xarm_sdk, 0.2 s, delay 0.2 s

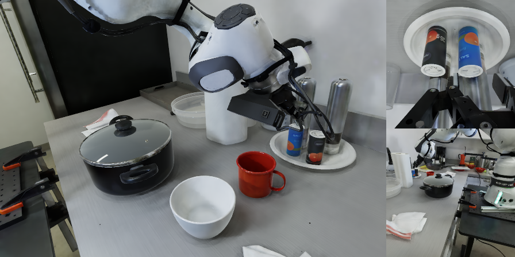R 787 -367 127, 61 -2 -79, 3 100 0, 49. Camera 262 -668 396, 50 74 -44, 80 -59 -9
arm.set_servo_cartesian([787.5, -366.9, 126.9, -179.8, 37.9, 178.5])
arm.set_gripper_position(475)

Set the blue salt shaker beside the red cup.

arm.set_servo_cartesian([812.7, -367.4, 92.3, -179.9, 38.0, 178.3])
arm.set_gripper_position(471)
